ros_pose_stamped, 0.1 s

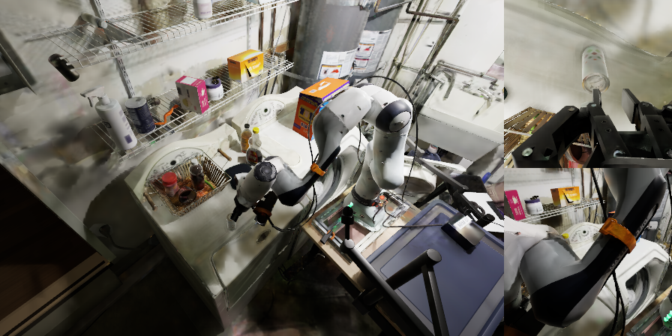R 232 601 142, 29 15 -94, -48 88 -1, 26. Camera -208 868 988, 53 -42 -74, -60 -80 2
pose: {position: {x: 0.2322, y: 0.6009, z: 0.1419}, orientation: {x: -0.246, y: 0.954, z: 0.039, w: 0.164}}
gripper: {position: 0.0259}

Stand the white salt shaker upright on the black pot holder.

pose: {position: {x: 0.2327, y: 0.5965, z: 0.1332}, orientation: {x: -0.239, y: 0.956, z: 0.042, w: 0.167}}
gripper: {position: 0.0255}
